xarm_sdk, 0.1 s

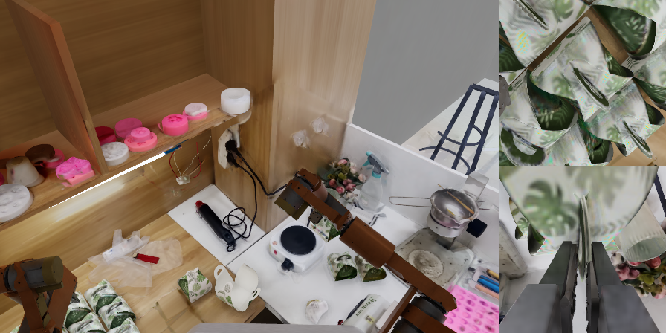R 716 -187 179, 42 -34 -84, 77 63 13, 3. L 432 453 110, 24 2 -97, 97 -2 24, 84. Camera 5 18 944, 77 2 -64, 2 -100 0
right.set_servo_cartesian([716.0, -187.1, 178.6, 171.3, 31.6, 124.5])
right.set_gripper_position(32)
left.set_servo_cartesian([432.3, 453.2, 109.9, 166.2, -1.1, 89.3])
left.set_gripper_position(846)

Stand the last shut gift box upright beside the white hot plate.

right.set_servo_cartesian([734.0, -214.3, 146.8, 171.2, 31.7, 120.6])
right.set_gripper_position(0)
left.set_servo_cartesian([432.4, 453.1, 109.9, 166.1, -1.1, 89.3])
